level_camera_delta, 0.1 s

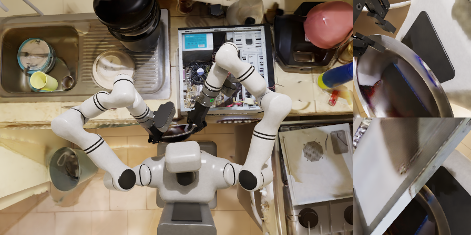R 22 869 19, -32 66 -68, 62 -40 -68, 20. L -103 892 -22, 22 87 -45, -39 -34 -85, 3. Camera 1083, -4 100 7, 100 4 0

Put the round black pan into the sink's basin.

R522483518500500500501 L468500500503501502497
